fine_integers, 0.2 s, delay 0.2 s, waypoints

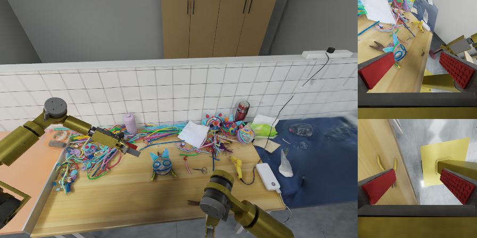R 296 -128 93, -1 -1 -100, -99 15 0, 83. L 533 176 255, -4 -81 -59, -76 -36 54, 83. Base. Camera 63 0 883, 74 -1 -67, -1 -100 1
29621,-12833,9325,20389,-23781,31,8300,53309,17561,25527,20185,-9597,4400,8300,0,0,0

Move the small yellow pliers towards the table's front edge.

29709,-12919,9236,20387,-23782,28,8300,53322,17554,25540,20171,-9627,4459,8300,1977,-158,0
